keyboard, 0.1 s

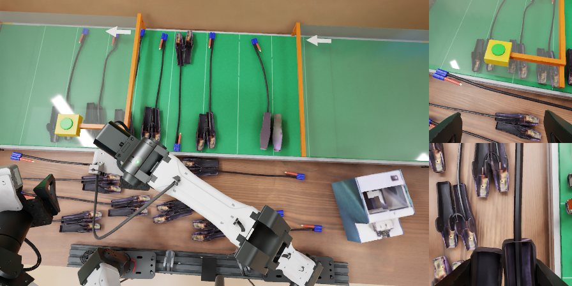R -196 709 102, -37 93 0, 7 2 100, 46. L -361 575 59, -14 64 76, 99 1 17, 64. Camera 858, 2 97 25, 100 -2 0

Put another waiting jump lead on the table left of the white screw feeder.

R> a2 f12 w2 l1 x16
